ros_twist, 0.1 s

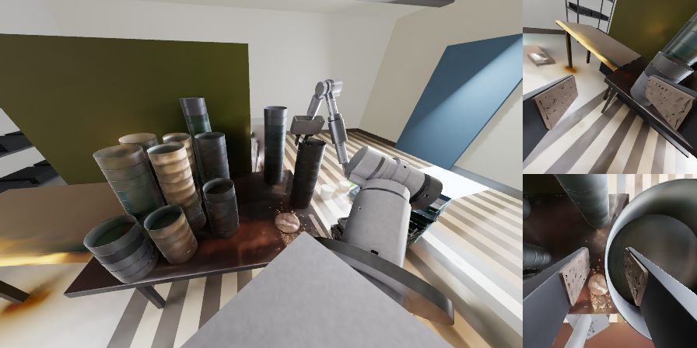R 524 -730 449, 33 -19 -92, -55 -84 -2, 36. L 437 431 262, 93 -2 -38, 10 -95 31, 78. Base. Head -40 32. Camera 62 -36 747, 64 -55 -54, -65 -76 1

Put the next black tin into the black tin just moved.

right_twist: {linear: {x: 0.003, y: -0.006, z: -0.041}, angular: {x: 0.00, y: 0.00, z: 0.00}}
right_gripper: {position: 0.029}
left_twist: {linear: {x: 0.000, y: 0.000, z: 0.000}, angular: {x: 0.00, y: 0.00, z: 0.00}}
left_gripper: {position: 0.078}
cmd_vel: {linear: {x: 0.000, y: 0.000}, angular: {z: 0.00}}
head: {pan: 0.00, tilt: 0.00}
